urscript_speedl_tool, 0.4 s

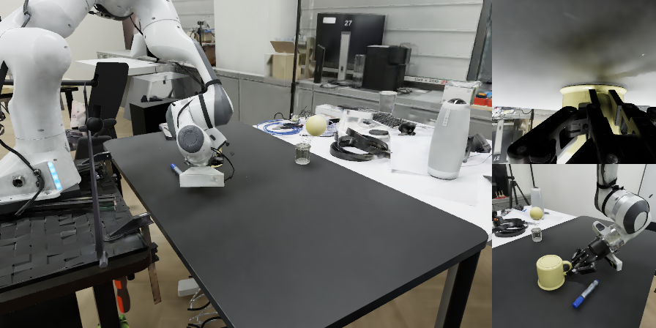R -140 466 1172, 1 55 84, -100 0 2, 17. Camera 492, 0 37 93, 100 1 0

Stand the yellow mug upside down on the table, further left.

speedl(in_tool([-0.001, -0.001, 0.001, 0.00, -0.01, -0.01]), a=5)
rq_move(109)
